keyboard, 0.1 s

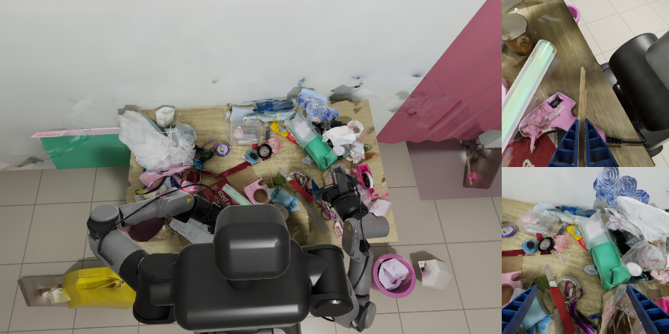R 268 1093 381, -24 56 79, 95 -5 32, 101. L -94 1275 229, 66 72 -22, -32 0 -95, 6. Camera 1363, -1 93 36, 100 1 0

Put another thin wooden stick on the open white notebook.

L> a5 f1 w1 x6
